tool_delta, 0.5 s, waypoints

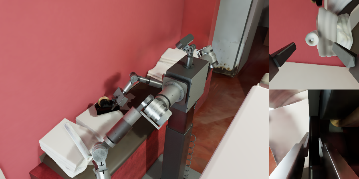R -181 1200 1498, -59 77 -23, -35 1 94, 14. L -247 1208 931, -56 -10 83, -5 100 8, 76. Camera 1400, 0 56 83, 100 0 0

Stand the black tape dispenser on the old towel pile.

R522472558501501498486 L500500500500500500499
